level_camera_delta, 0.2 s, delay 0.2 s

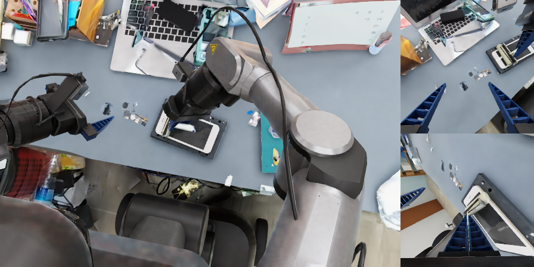R -174 807 113, -62 70 -35, 70 70 16, 2. L -358 765 169, 43 81 39, 67 0 -74, 100. Camera 863, -13 98 12, 99 13 0

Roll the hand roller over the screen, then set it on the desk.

R494504502501500499498 L500500500500500500501
